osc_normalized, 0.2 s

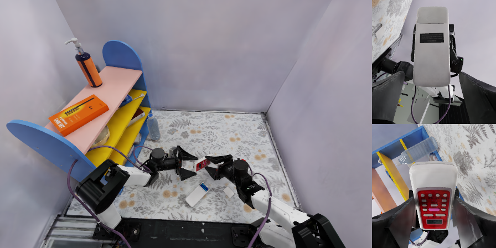R 288 -99 131, 73 55 -40, -49 2 -87, 55. L 260 -30 148, 25 -95 -17, 48 -3 88, 82. Camera -75 8 859, 64 1 -77, 4 -100 1

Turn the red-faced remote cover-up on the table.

[0.000, 0.000, 0.000, 0.000, 0.000, 0.000, 0.05, -0.003, -0.002, -0.001, 0.000, 0.000, 0.000, 0.00]
